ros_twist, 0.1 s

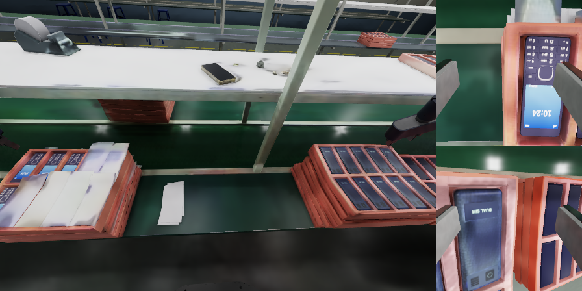R 638 -788 297, 20 -47 -86, -1 -88 48, 66. L 634 760 279, 25 0 -97, -3 -100 0, 64. Camera 203 37 754, 67 -8 -74, -6 -100 5

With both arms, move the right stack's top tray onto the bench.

right_twist: {linear: {x: -0.069, y: -0.097, z: -0.049}, angular: {x: 0.98, y: 0.05, z: -0.03}}
right_gripper: {position: 0.066}
left_twist: {linear: {x: 0.000, y: 0.000, z: 0.000}, angular: {x: 0.00, y: 0.00, z: 0.00}}
left_gripper: {position: 0.064}
